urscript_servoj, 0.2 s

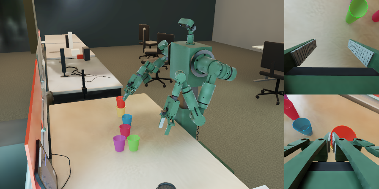R joints 139 -75 19 119 17 -97 -128, 466 -176 162, 63 19 -76, 43 -90 13, 4. L joints -110 -87 109 -138 -6 139 -22, 398 428 163, 29 -1 -96, -3 -100 0, 85. Camera 983 1680 902, -32 -88 -34, -94 34 0
servoj([2.4306, -1.3135, 0.3309, 2.0767, 0.3003, -1.6970, -2.2338]) # right
rq_move(242) # right
servoj([-1.9138, -1.5192, 1.9101, -2.4074, -0.1122, 2.4249, -0.3915]) # left
rq_move(0) # left

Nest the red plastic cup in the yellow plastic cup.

servoj([2.4044, -1.2974, 0.3112, 2.0623, 0.2730, -1.6566, -2.2307]) # right
rq_move(255) # right
